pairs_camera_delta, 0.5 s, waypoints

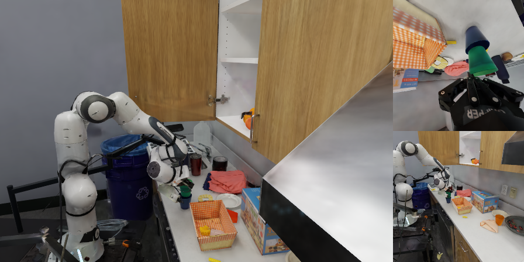R -32 292 1346, 45 36 81, -75 -33 57, 3. Camera 841, 0 -96 -29

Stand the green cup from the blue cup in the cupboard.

position x=+72 y=-155 z=-67 rotation rx=+0.8 ry=+1.0 rz=-0.7 grip=-3
